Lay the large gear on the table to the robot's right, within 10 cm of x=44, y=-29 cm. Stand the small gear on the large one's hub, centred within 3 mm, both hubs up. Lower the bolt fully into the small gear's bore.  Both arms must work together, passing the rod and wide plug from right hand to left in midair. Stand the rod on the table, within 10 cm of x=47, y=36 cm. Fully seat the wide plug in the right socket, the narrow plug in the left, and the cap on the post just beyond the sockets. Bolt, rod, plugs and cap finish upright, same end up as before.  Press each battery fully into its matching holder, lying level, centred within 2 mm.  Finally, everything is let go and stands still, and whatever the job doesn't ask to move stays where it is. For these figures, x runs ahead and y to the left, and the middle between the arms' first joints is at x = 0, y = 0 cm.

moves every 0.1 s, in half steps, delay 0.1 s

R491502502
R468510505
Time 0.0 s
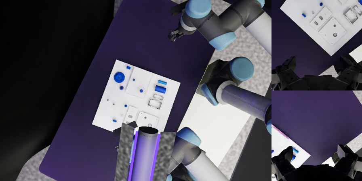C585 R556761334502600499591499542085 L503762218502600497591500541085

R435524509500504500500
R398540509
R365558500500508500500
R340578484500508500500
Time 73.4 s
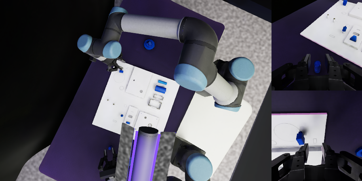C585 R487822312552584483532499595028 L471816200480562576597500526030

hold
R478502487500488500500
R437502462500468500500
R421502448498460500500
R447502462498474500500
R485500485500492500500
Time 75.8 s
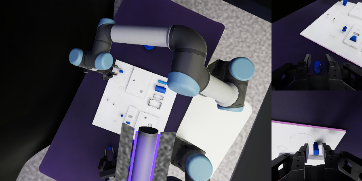C585 R479826304554584493513499599028 L471816200480562576597500526030

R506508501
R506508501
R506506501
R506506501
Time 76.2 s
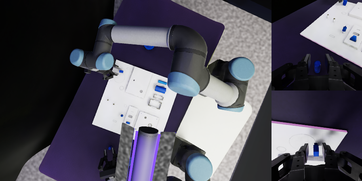C585 R480827304554584493513499599028 L471816200480562576597500526030

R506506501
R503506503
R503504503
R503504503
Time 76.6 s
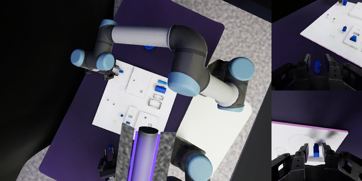C585 R480828304554584493513499599028 L471816200480562576597500526030

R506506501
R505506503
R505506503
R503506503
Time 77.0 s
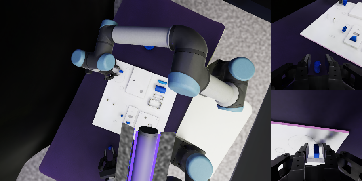C585 R481829304554584493513499599028 L471816200480562576597500526030

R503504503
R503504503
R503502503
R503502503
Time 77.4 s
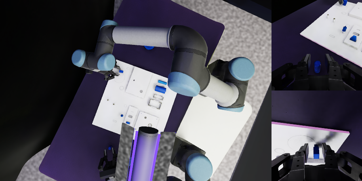C585 R481829304554584493513499599028 L471816200480562576597500526030

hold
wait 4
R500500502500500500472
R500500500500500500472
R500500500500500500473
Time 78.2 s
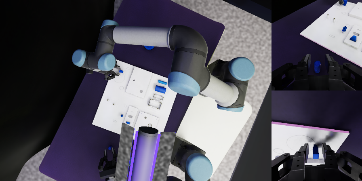C585 R482830304554584493513499599014 L471816200480562576597500526030

R500498500500500500487
R498498500500500500489
R498498500500500500489
R498488500500500500489
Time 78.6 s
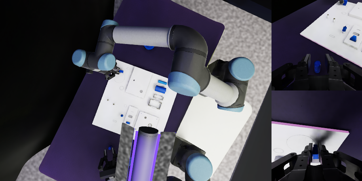C585 R482829304554584494513499599011 L471816200480562576597500526030

R500478500
R500466500
R500474500
R498484500
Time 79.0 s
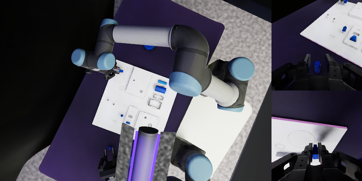C585 R482826304554584493513499599011 L471816200480562576597500526030

R498496500
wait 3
R499498496500502500490
R499498484502510502490
R500498463503520505490
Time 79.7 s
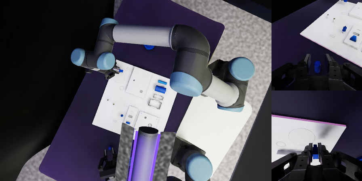C585 R482825304554584493515499599011 L471816200480562576597500526030

R502496443505530507490
R504494425506536509490
R506492413506544511490
R507490401504550511490
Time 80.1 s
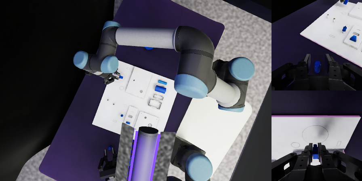C585 R482824294548587486532497595011 L471816200480562576597500526030

R508486393500556508490
R512482388499558506490
R516480387497558503490
R520478388495556503490
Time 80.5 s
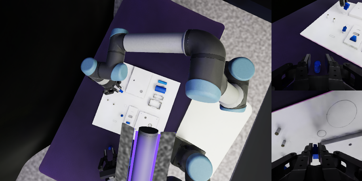C585 R483821276536589472563499578011 L471816200480562576597500526030

R521474392494554501490
R524472399492552498490
R524472407491546496490
R525476419489540494490
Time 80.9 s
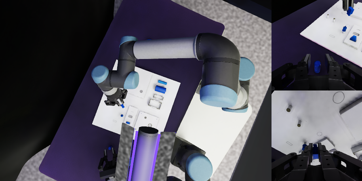C585 R487816255523587457587502550011 L471816200480562576597500526030

R522478433489532494490
R519482451493524494490
R513488468495514497490
R508496483
